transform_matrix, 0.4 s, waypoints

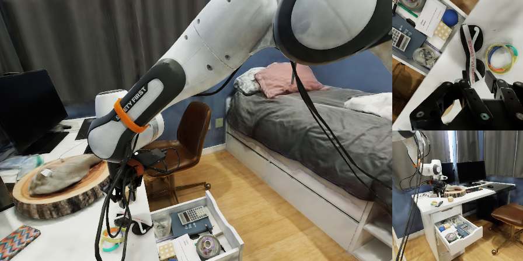R 532 468 86, -2 4 -100, -52 86 5, 36. Camera 11 466 524, 83 -39 -39, -43 -90 -2
matrix: -0.857 -0.515 -0.024 0.532 -0.516 0.856 0.043 0.468 -0.001 0.049 -0.999 0.086; gripper: 0.036

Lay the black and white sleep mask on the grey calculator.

matrix: -0.781 -0.625 -0.005 0.513 -0.625 0.781 -0.002 0.467 0.005 0.001 -1.000 0.062
